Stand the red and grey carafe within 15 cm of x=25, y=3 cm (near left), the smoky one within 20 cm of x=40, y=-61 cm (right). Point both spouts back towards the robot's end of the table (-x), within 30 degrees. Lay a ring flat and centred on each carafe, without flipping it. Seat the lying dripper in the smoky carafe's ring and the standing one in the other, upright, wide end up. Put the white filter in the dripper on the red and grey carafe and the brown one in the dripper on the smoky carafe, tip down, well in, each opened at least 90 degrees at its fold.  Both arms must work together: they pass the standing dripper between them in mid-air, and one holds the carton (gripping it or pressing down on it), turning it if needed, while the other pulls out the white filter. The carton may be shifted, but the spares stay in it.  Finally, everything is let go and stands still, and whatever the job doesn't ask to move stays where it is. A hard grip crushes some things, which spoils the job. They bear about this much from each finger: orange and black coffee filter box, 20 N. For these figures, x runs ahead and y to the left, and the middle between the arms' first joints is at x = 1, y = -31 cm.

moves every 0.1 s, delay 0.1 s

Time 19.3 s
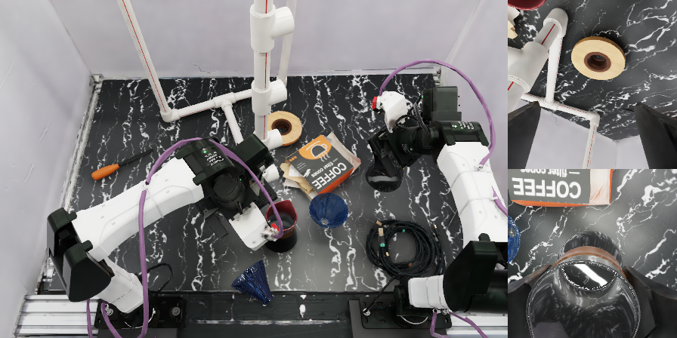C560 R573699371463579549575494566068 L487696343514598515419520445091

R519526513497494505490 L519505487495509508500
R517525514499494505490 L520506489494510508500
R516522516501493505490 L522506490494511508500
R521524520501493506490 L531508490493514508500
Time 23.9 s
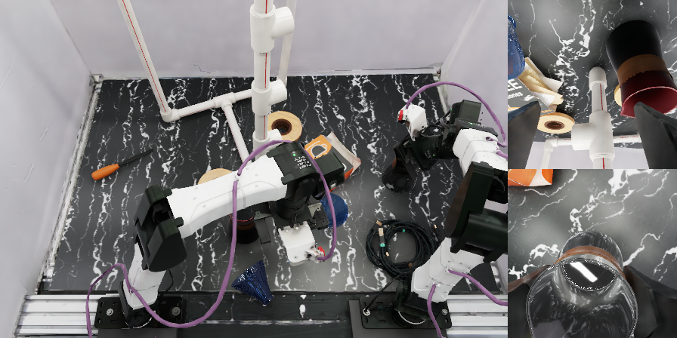C560 R593725383454576545570501571089 L513707337499600499404499472091

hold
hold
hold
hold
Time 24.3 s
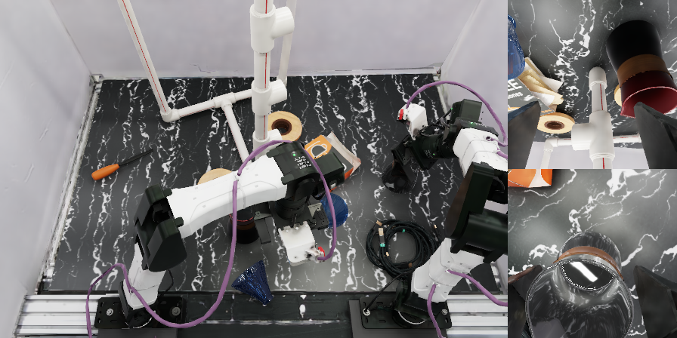C560 R593724383454576546570500571090 L513707337499600499404499472091

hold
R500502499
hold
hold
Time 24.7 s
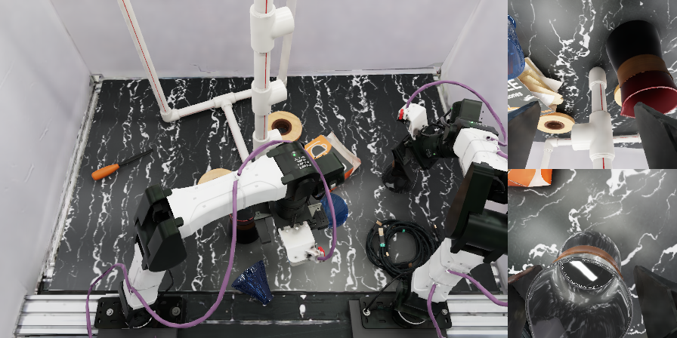C560 R593724383454577545570500571090 L513707337499600499404499472091

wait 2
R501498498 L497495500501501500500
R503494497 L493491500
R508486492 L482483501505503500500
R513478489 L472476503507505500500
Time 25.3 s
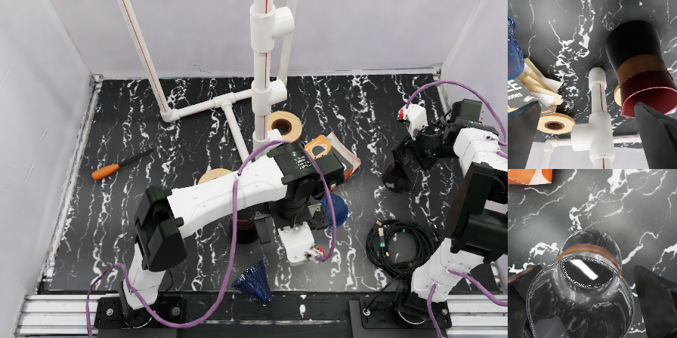C560 R593724382454577544570500571090 L512707337498600499404498473091

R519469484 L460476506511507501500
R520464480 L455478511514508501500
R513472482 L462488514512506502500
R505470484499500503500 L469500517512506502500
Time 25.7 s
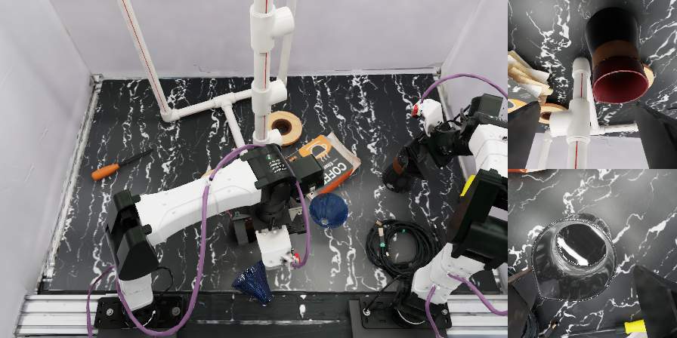C560 R601714379458578547572497570090 L498701335497600505402498480091

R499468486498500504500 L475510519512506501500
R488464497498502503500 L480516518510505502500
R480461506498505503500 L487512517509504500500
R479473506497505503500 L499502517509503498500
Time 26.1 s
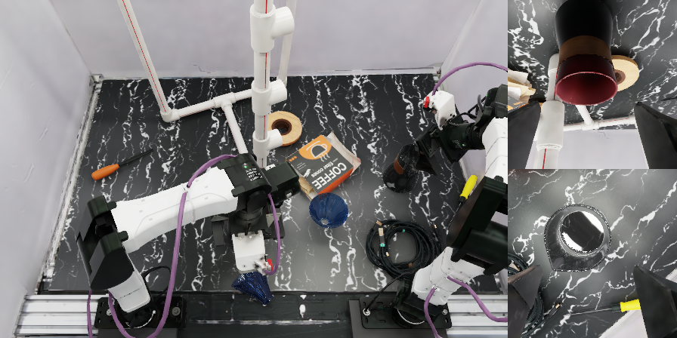C560 R601703379459577548572495569090 L491707337494599510401496485091

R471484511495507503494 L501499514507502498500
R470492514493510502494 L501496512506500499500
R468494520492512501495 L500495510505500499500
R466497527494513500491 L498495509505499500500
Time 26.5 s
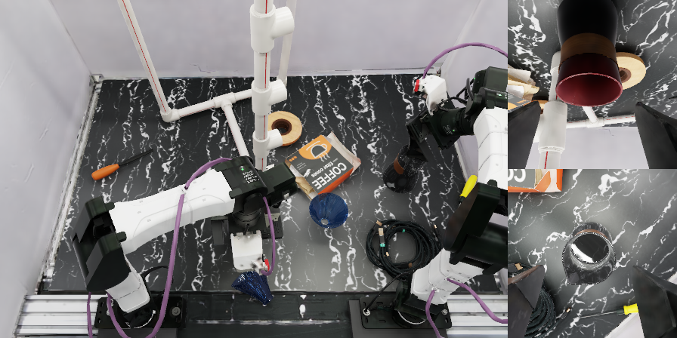C560 R593698382460578547574497568085 L492708338496599512401498487091

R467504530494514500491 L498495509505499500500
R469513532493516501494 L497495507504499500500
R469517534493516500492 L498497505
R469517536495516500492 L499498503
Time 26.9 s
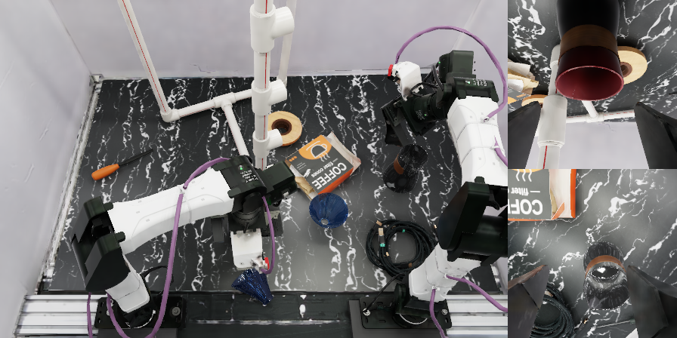C560 R579697389465582545579500562074 L491707340496599516401499486091

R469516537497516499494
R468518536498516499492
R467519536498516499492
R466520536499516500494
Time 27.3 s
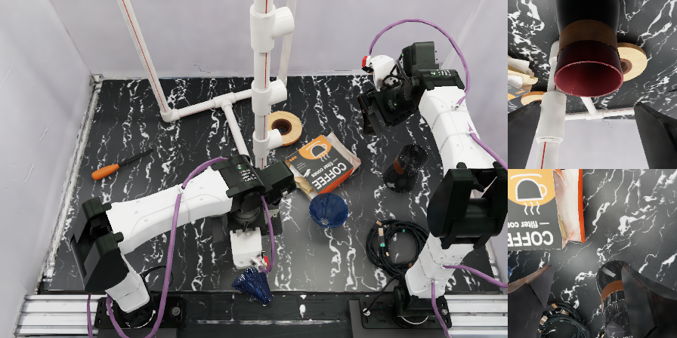C560 R569700396470584545583501555064 L491706341497599516401499486091

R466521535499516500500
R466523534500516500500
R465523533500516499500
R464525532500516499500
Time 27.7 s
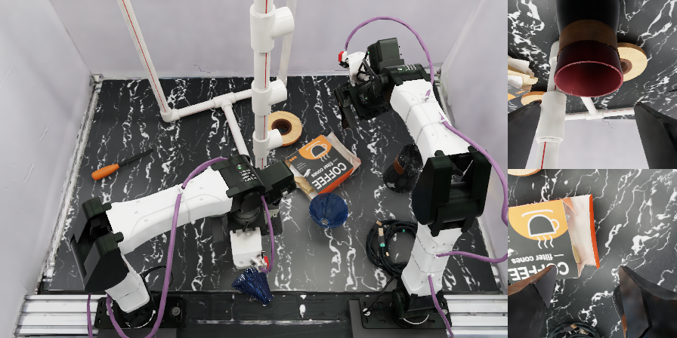C560 R556705404476586545589501546061 L491706341497599516401499486091

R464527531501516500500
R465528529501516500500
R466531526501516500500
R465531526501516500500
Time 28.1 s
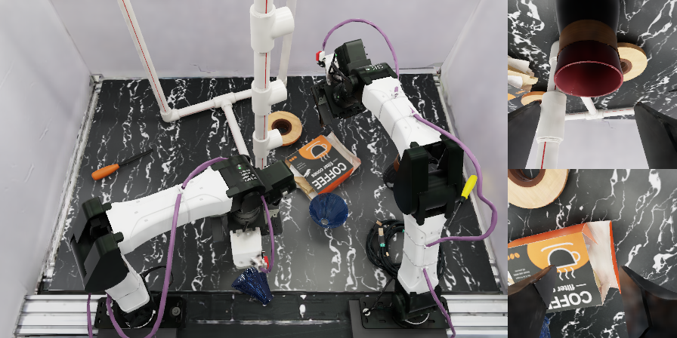C560 R546711409480587545592500539061 L491706341497599516401499486091

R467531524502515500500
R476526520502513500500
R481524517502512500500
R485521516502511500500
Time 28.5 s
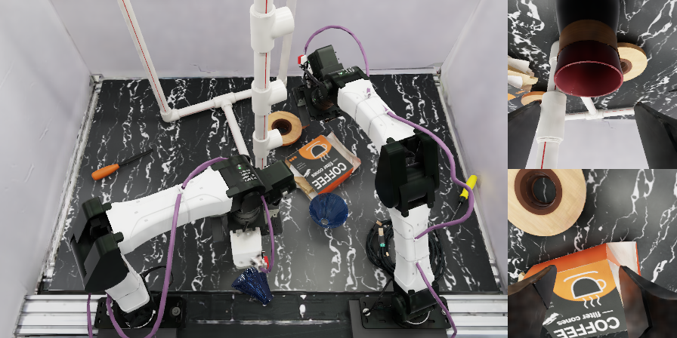C560 R535719412485588545595500531061 L491706341497599516401499486091

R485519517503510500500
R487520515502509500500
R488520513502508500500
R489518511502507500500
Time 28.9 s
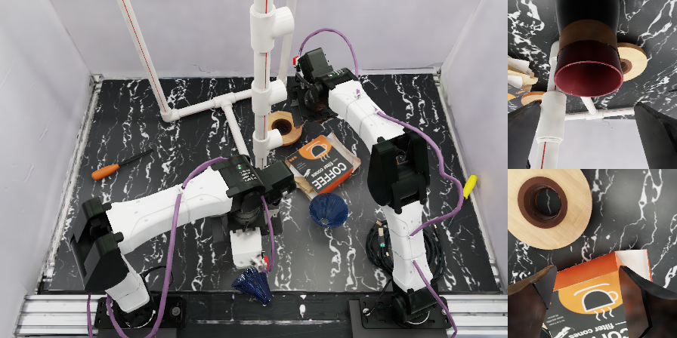C560 R532722414488588546597500526061 L491706341497599516401499486091

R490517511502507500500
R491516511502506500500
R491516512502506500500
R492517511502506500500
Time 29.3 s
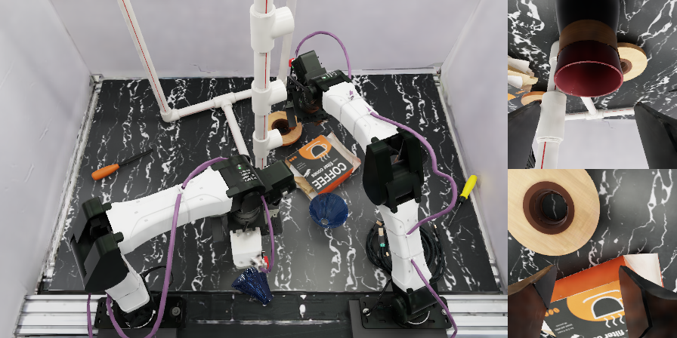C560 R529724415489588546597500523061 L491706341497599516401499486091

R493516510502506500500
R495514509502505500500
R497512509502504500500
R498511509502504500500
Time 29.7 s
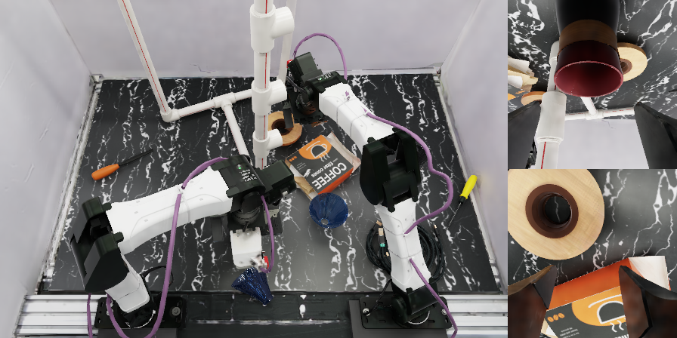C560 R528725414490588546598500521061 L491706341497599516401499486091

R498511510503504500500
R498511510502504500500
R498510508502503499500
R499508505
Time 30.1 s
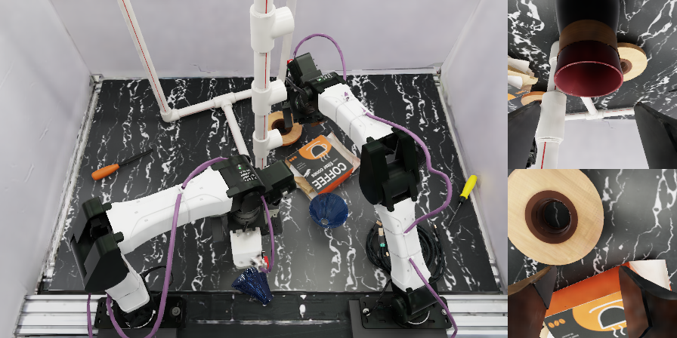C560 R528727416491588547598499519061 L491706341496599516401499486091

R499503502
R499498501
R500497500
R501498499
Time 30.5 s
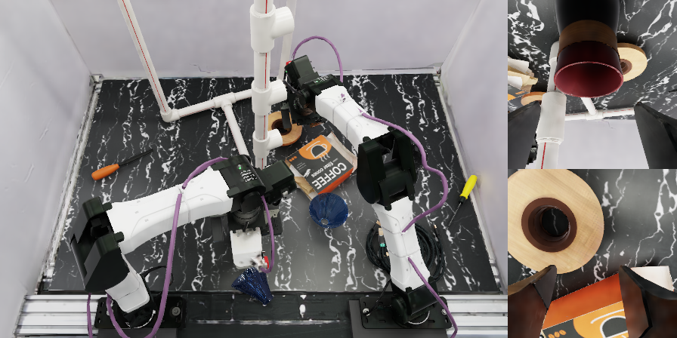C560 R528728417493587548598498518061 L491707341496599516401499486091

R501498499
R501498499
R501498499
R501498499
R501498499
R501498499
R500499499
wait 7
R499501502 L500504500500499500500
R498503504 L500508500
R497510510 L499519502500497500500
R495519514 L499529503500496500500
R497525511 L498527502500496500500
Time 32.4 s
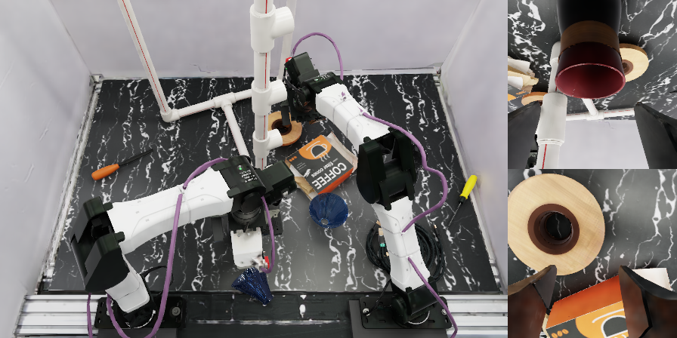C560 R526726420491585551598499518061 L491709341496599516401498486091

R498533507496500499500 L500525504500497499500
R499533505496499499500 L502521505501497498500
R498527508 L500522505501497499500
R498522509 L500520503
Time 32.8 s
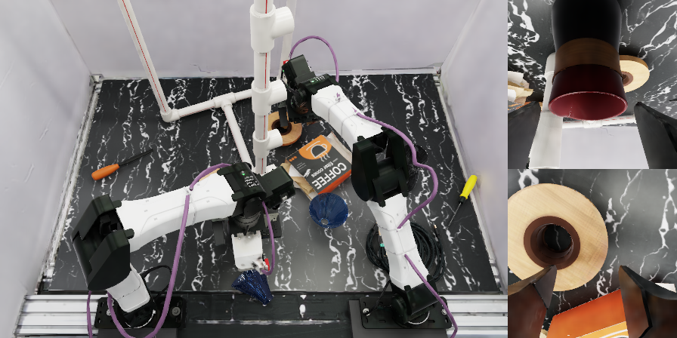C560 R526733421492587549598499518061 L491716342496599516401498484091

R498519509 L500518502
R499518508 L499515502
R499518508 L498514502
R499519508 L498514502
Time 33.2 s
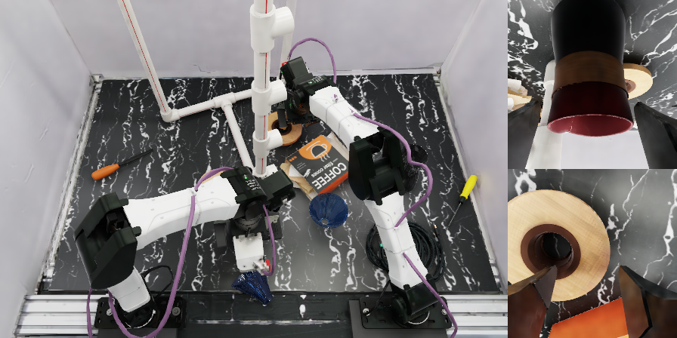C560 R525735422492587548598499518061 L491719342496599516401498484091

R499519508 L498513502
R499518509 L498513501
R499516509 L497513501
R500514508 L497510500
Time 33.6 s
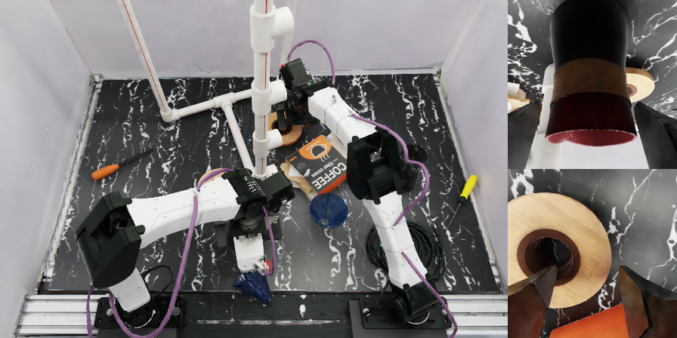C560 R525737423493588548598498518061 L491722343496599516401499483091

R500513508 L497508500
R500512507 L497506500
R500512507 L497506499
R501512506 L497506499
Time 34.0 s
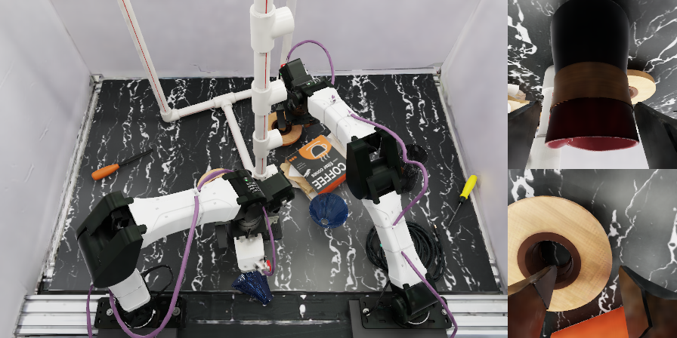C560 R525737424493587548598498518061 L491723343496599516401499483091

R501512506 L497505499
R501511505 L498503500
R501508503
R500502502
